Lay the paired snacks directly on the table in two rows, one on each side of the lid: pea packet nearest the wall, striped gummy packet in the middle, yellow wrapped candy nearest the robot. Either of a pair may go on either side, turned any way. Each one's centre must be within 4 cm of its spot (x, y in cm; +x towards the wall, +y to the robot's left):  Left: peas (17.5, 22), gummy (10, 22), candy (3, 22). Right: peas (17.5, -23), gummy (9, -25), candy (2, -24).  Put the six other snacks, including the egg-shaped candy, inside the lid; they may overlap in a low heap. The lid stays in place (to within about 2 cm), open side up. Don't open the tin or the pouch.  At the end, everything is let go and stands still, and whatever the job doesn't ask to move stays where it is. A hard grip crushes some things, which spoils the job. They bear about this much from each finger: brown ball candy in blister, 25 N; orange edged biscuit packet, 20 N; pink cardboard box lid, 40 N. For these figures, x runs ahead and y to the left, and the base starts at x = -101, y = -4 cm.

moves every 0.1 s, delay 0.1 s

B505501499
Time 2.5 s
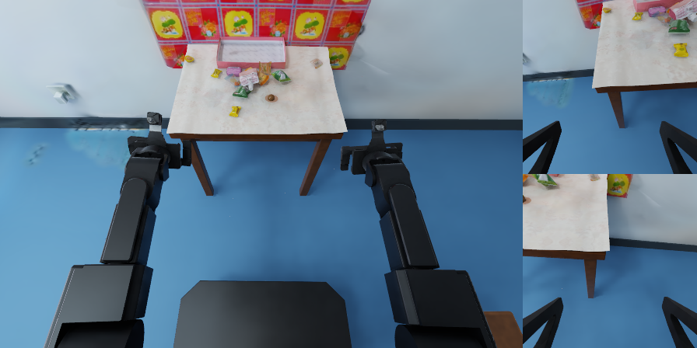C560 R573632347509554583599485499099e578606230 L436630349490553584599514503099e432606231

R498501499 L501497501 B510502500
R498501499 L502497501 B515502500
R498501499 L501498501 B519503500
R498502499 L501498501 B520503500
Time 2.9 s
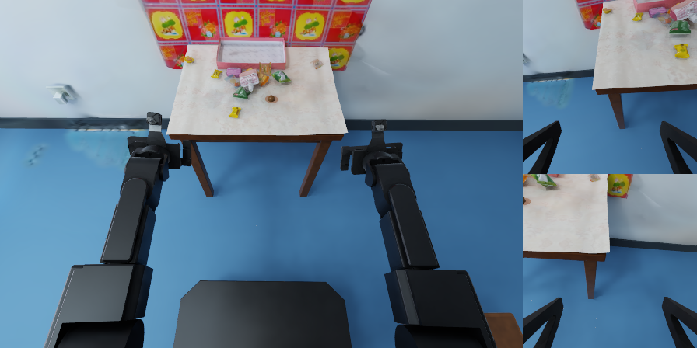C561 R574632350508554584599485500099e581606232 L437630350489553584599514504099e435606232

R498501499 L501497501 B520504500
L501498501 B520504500
B520504500
B520503500
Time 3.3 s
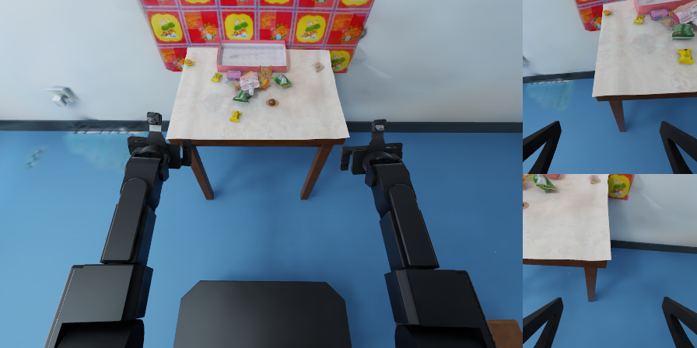C561 R570636349511554583599485497099e573610232 L434634354492553584599514501099e428610236

B520503500
B520503500
B520503500
B520504500
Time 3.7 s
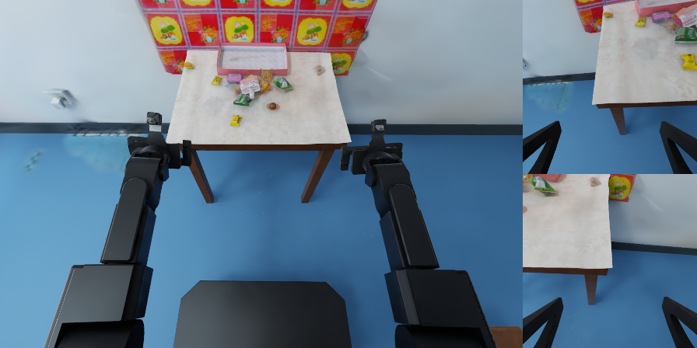C560 R569631350511554583599485496099e571606233 L433630356493553584599514500099e426606238

B520504500
B520504500
B520504500
B520503500
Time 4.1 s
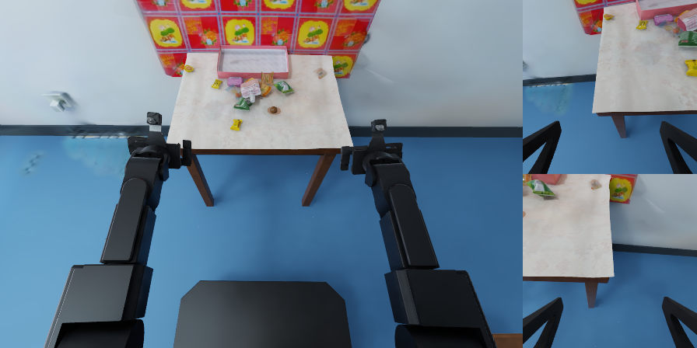C560 R577638349510554583599485498099e582612232 L441636352491553584599514502099e436612234

B520503500
B520503500
B520504499
B520504499
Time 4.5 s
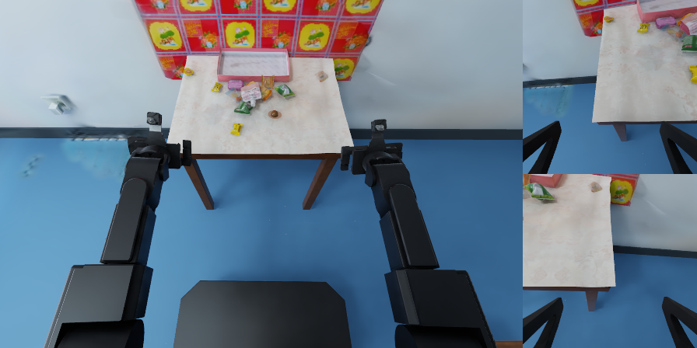C560 R573632350509554583599485499099e577606232 L436630353491553584599514502099e432606235

B520504500
B520504500
B520503500
B520503500
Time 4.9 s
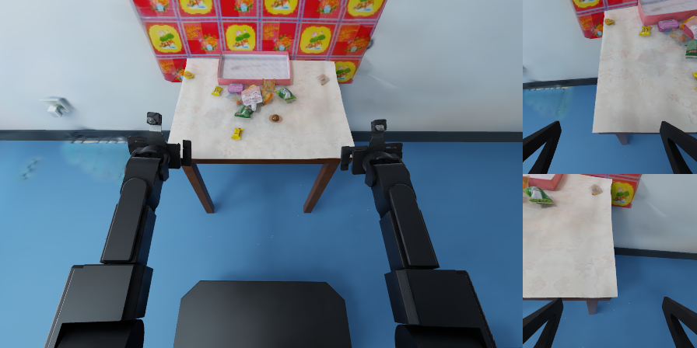C560 R575629350509554583599485500099e581603232 L439627351490553584599514503099e435603233

B520503500
B520503500
B520504500
B520504500
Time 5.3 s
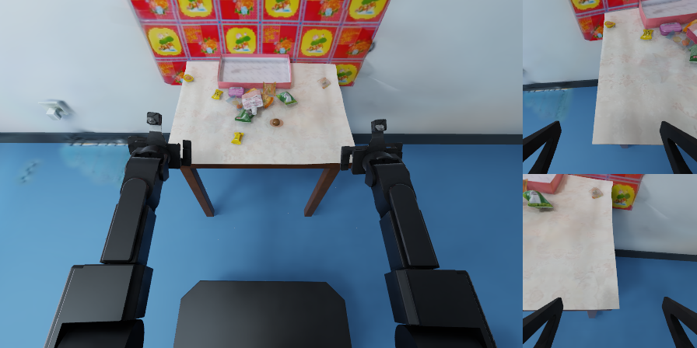C561 R572633350509554583599485498099e576607233 L435631353491553584599514502099e430607235

B520504500
B521504500
B521503500
B521503500
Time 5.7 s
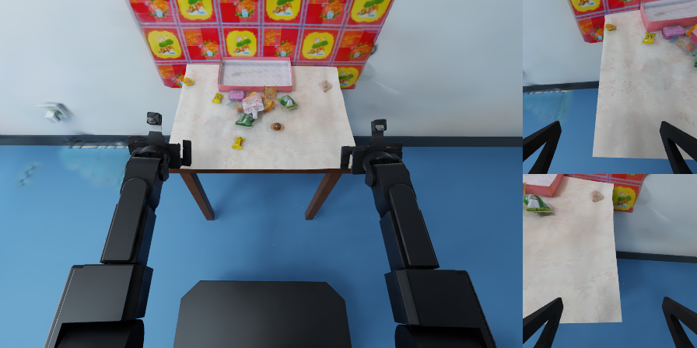C560 R579633351509554583599485499099e584607234 L443631353490553584599514503099e439607235

B520503500
B520504500
B520504500
B520504500
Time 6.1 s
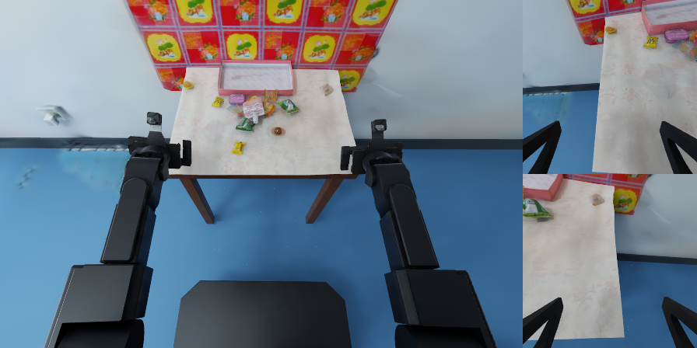C560 R572632350509554583599485498099e576606232 L435630353491553584599514502099e430606235

B520504500
B520503500
B520503500
B520503500
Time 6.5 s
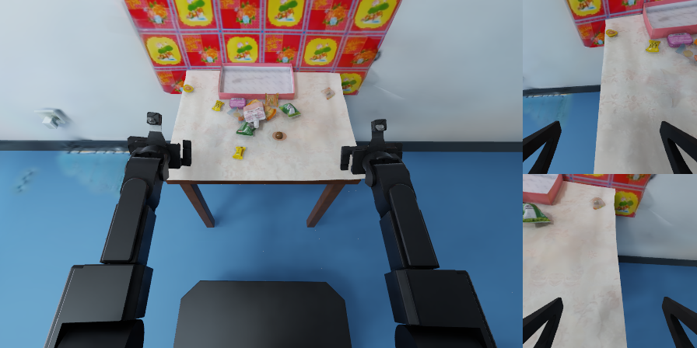C560 R572632345510554583599485498099e576606228 L436630349491553584599514502099e430606231

B520503500
B520504500
B520504499
B520504500
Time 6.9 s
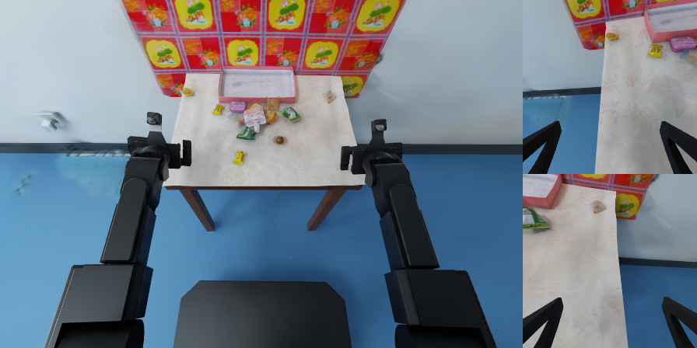C560 R574632350509554583599485499099e579606233 L437630352490553584599514503099e434606234

B520504500
B520503500
B520503500
B520503500
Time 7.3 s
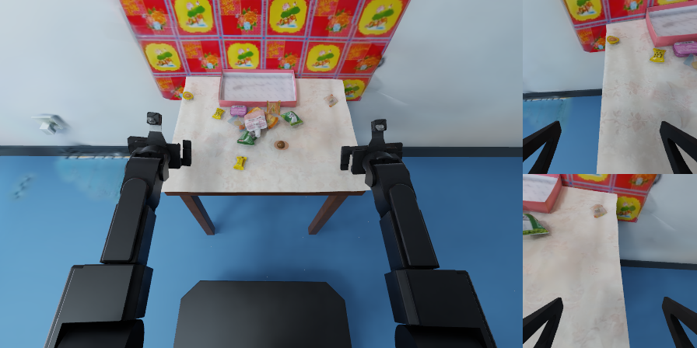C560 R574634351509554584599485499099e580608234 L438632353490553584599514503099e434608235

B520503500
B520504500
B520504500
B520504500
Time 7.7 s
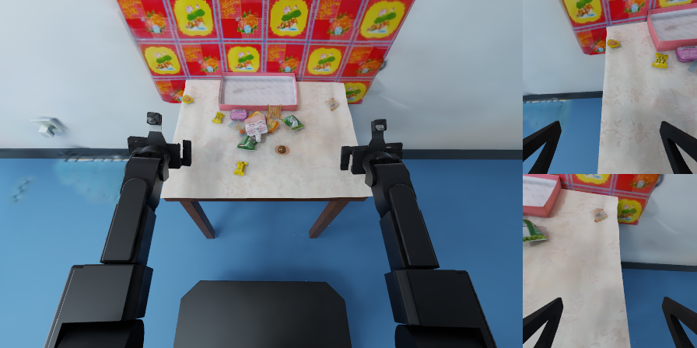C561 R573633348509554583599485499099e578607230 L436631350490553584599514503099e432607232

B520504500
B520503500
B520503500
B520503500
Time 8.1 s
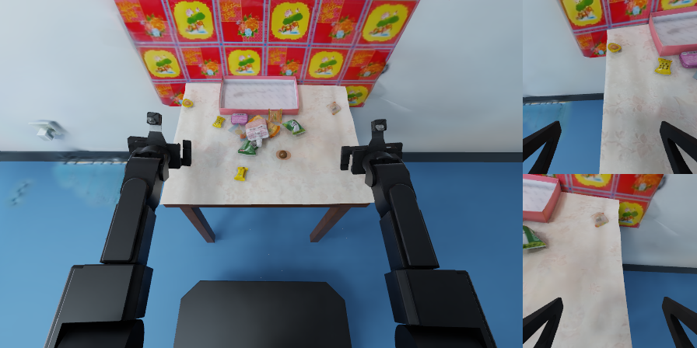C560 R577634349508554584599485500099e583608232 L441632350490553584599514503099e438608232

B520504500
B520504500
B520504500
B520503500
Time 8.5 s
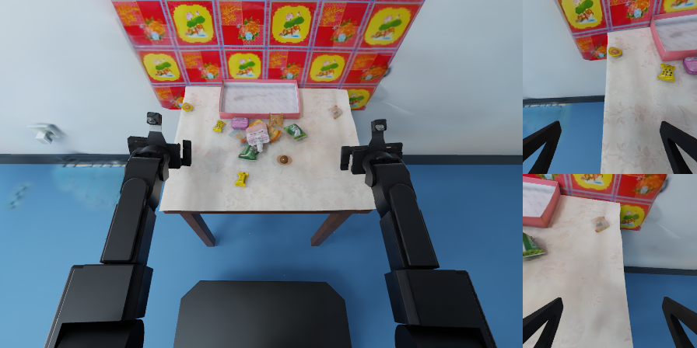C560 R573632348509554583599485499099e578606231 L437630351491553584599514502099e432606233

B520503500
B520503499
B520504500
B520504500
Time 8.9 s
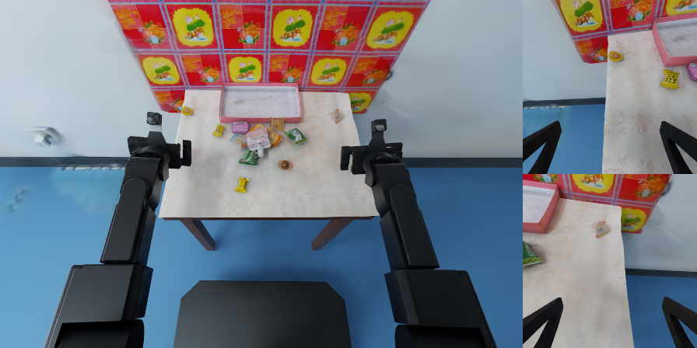C561 R573634350507554584599485501099e581608232 L437632349489553584599514505099e435608231

B520504500
B520504500
B521503500
B521503500
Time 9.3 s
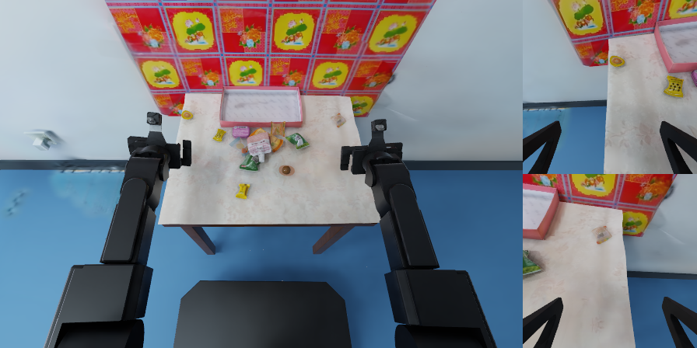C560 R575630351510554583599485498099e579605233 L439628354491553584599514502099e433605236

B521503500
B520503500
B520504500
B520504499
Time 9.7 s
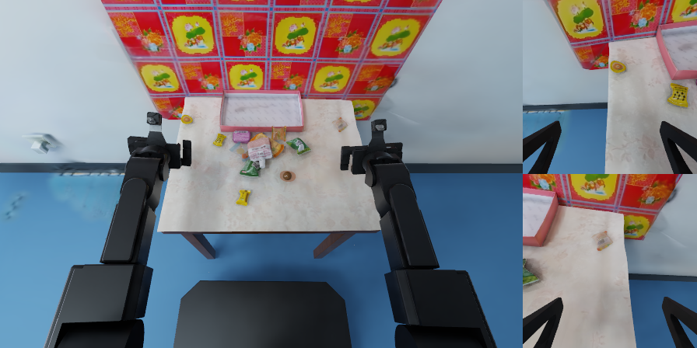C560 R574636351509554583599485499099e579610234 L437634353490553584599514503099e433610235

B520504500
B520504500
B520503500
B520503500
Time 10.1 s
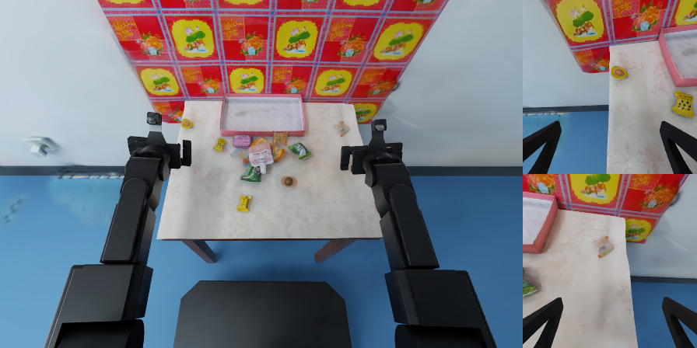C560 R574632351509554584599485499099e580606234 L438630353490553584599514503099e434606235

B520503500
B520503500
B520504500
B520504500
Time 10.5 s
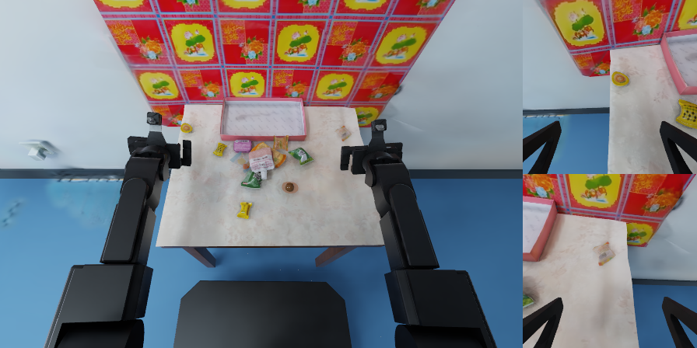C560 R572634349509554583599485499099e577608231 L435632350490553584599514503099e431608233

B520504500
B520504500
B520503500
B520503500
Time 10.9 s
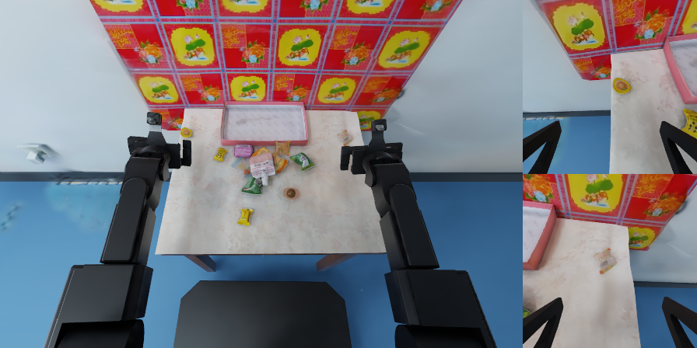C560 R572631351509554583599485499099e577605234 L436629353490553584599514503099e431605236

B520503500
B520504500
B515503500
B510502500
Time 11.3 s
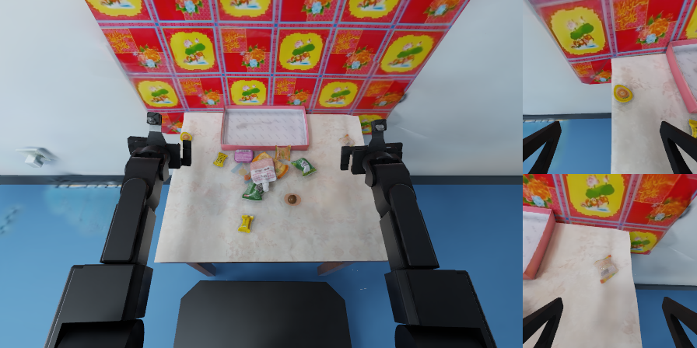C560 R574631351509554583599485499099e579606233 L438630354491553584599514502099e433606235

B506502500
hold
hold
hold
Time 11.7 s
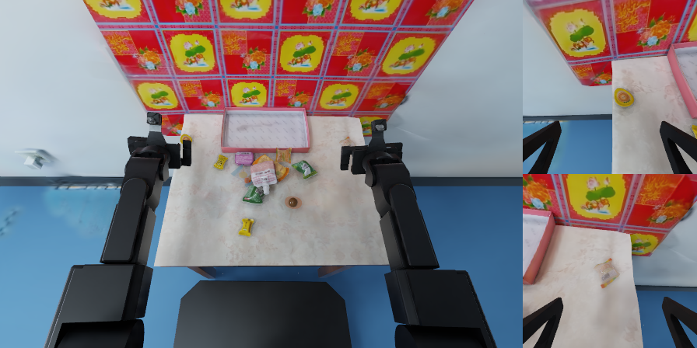C560 R578635346509556583599485499099e584609229 L442634348491555583599514502099e437609232

hold
R500499500496499500500 L500498499496501500500
R500497500492497499500 L501497499491503501500
R499490501487495499500 L500488501486506502500
R500482504483494498500 L497479505482508503500
R500476507479492497493 L491473508478510505494
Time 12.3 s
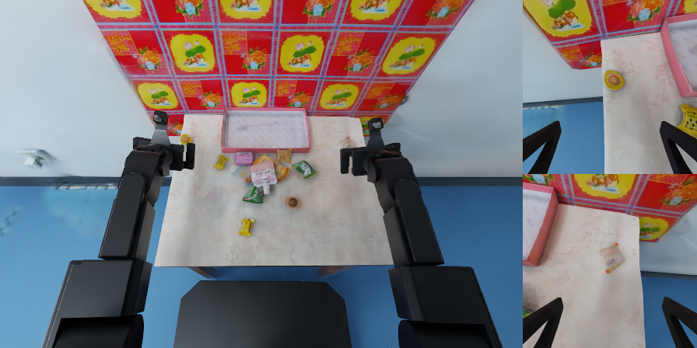C560 R571636341506572569599485507099e579607232 L439635344497573568599512491099e428607236

R498477507475490497493 L491473508474511506494
R501478509474490497493 L492476509473511506493
R502482509472491497500 L492482509471511505500
R503489508470491496494 L491489507469510505495
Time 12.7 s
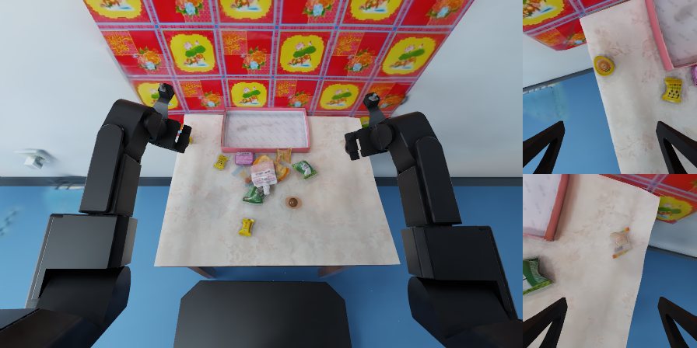C560 R568627342497595531596494528088e591594252 L444625346507595529594503467089e416593258

R503491508470490497500 L489491508469510506500
R523486514479487491486 L470493505475501514492e428393567
R524481519485487494489e537423552 L470492506479489511494e460412555
R524481533499489497483 L477491513491476508490e487447535
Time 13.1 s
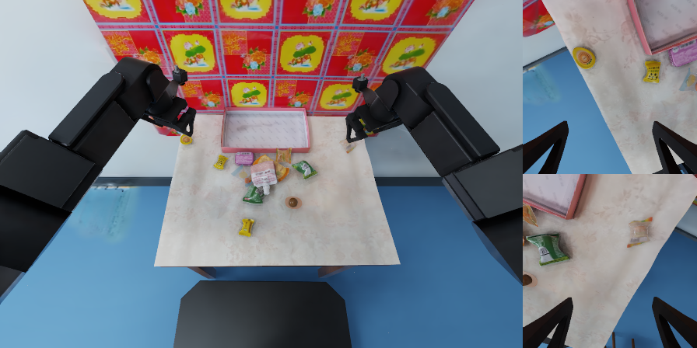C560 R570620347496600507590500544072e605576270 L444621348505600503594496467081e404575275

R517485539508491503490 L481489522504469506494
R516494528505496503490 L494495521507468501490
R513498519502498502500e503479512 L504498524507469499494
R507498511e505480509 L519499525506476497492e526497522
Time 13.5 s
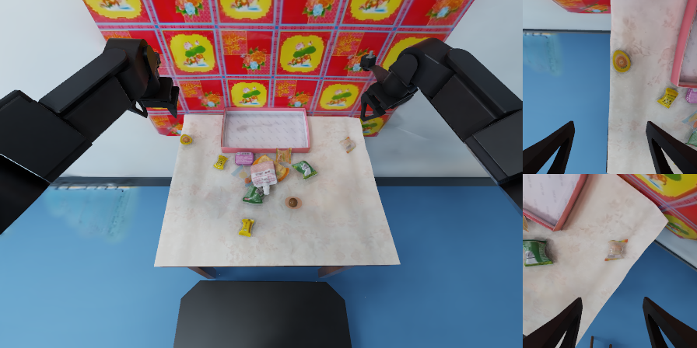C560 R573616359489598515584501554058e608564278 L435617357494599511599504515068e404564284

R509499504 L522497523506481498500e525492523
R509501499 L510493518504488501500
R506501500 L509497512502493500500
R504500500 L510501506501497499500
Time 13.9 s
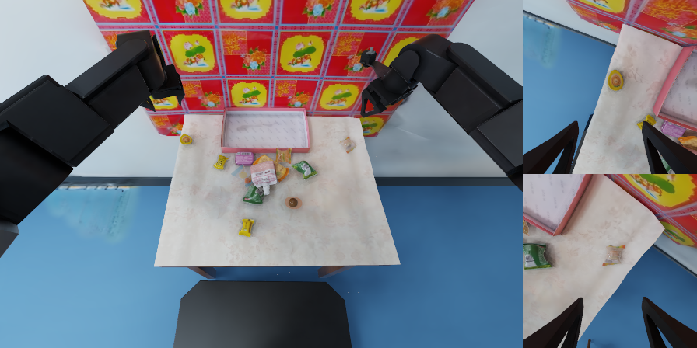C560 R574615359491598515583499555058e608560280 L438616363492599515593502536064e410563289

R504500500e504492501 L511500504e506497506
R504500500e504493501 L511498503e504496505
R506499501 L509498503
R501499501 L506498503
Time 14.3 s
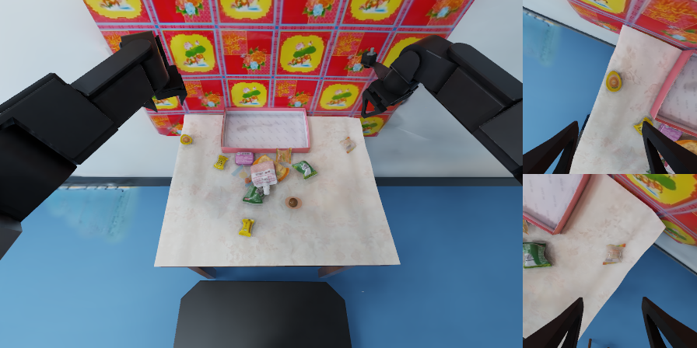C560 R574616359491599514584500554058e609559280 L439617364493598516593501537064e411563289

R500500501 L506498502
L507498502
L507499502
L506500501
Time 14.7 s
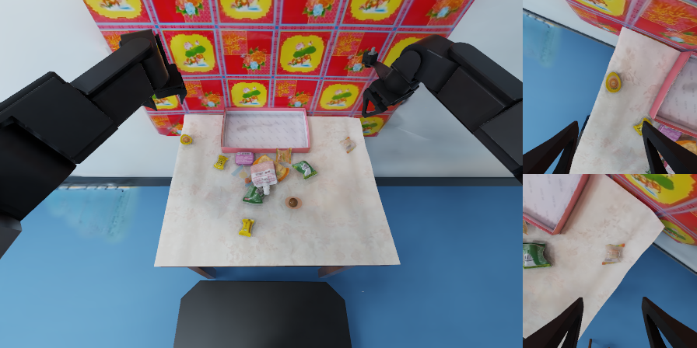C560 R575616359491598515584500554058e609559280 L439616365493598516593501537064e411563290

L504501500
hold
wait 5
R500507500e500507500 L500507500e500507500
R500514500e500514500 L500514500e500514500
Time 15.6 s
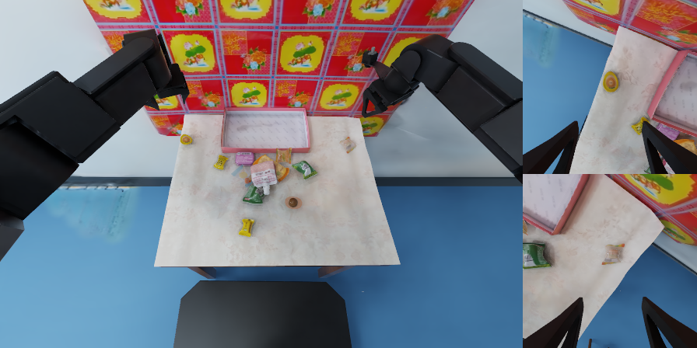C560 R575616360492598515584499554058e609559280 L440616365493598517593501536064e412563290

R499520499e501520500 L501520498e500520500
R493525495e502525500 L500525495e497524500
R494531497e502532500 L497530498e495530500
R497536499e502538500 L495535499e495537499
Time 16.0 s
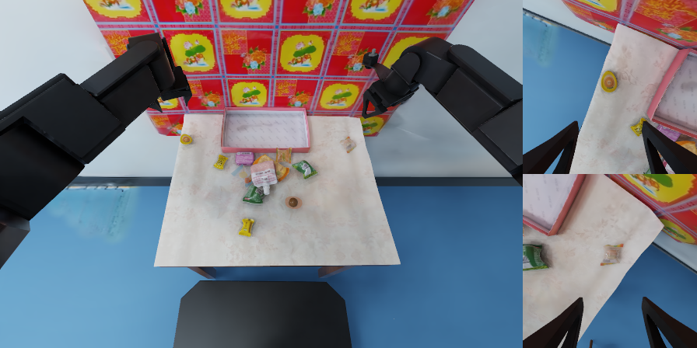C560 R576617360492598516584498554058e608560280 L441619365493598516593501536064e413565290

R496539499e502541500 L496538498e495540500
R495544496e502545500 L498542497e495543500
R493546495e503547501 L499545495e495545501
R494545496e506547501 L500544496e493546502
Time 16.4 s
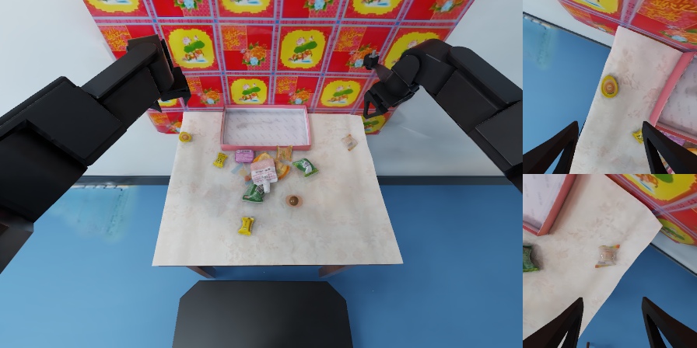C561 R579617363492598516584498554058e610559282 L443618367493598517593500536064e416564291

R495538496e508541502 L498537496e491541503
R494532496e510536502 L499530496e489536504
R495528496e511533502 L499526498e489533504
R495526497e511531502 L499524498e489531504
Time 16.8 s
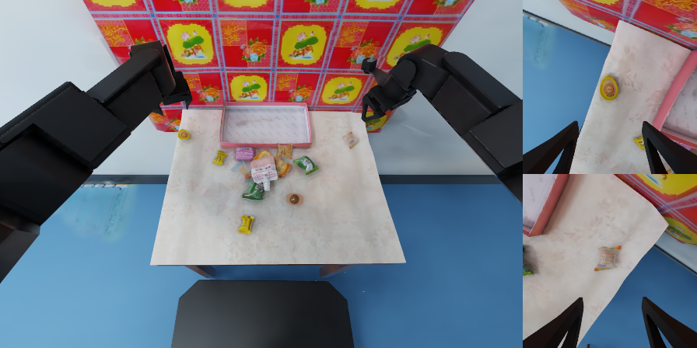C560 R578620366492598515584498555058e610561285 L442621368493598517592500538064e417566292

R494524498e510530502 L498524498e489530504
R495522498e510529502 L497522499e489528504
R497520499e510527501 L496519500e488526503
R497519500e509526501 L495518500e488525503
